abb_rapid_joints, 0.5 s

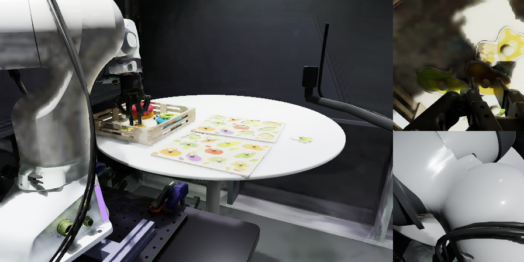R joints 48 45 -26 -101 18 127 140, 557 228 27, -13 -16 -98, 82 -57 -2, 27. Camera -346 -408 371, 86 38 -33, 40 -92 0
MoveAbsJ [48.1,44.7,-26.1,-101.3,17.8,127.2,139.8], vmax, fine, tool0;
g_MoveTo 26.6;

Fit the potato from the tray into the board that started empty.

MoveAbsJ [48.1,44.7,-26.1,-101.3,18.0,127.2,139.8], vmax, fine, tool0;
g_MoveTo 0.4;
